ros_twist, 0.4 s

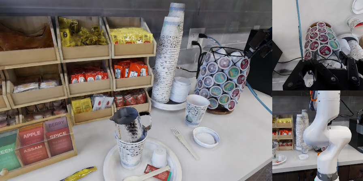R 581 -119 286, 40 -4 -92, 12 99 1, 65. Camera 251 529 436, 79 -40 -48, -43 -90 4

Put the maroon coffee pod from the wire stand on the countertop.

twist: {linear: {x: 0.006, y: 0.000, z: -0.012}, angular: {x: 0.00, y: 0.00, z: 0.00}}
gripper: {position: 0.066}
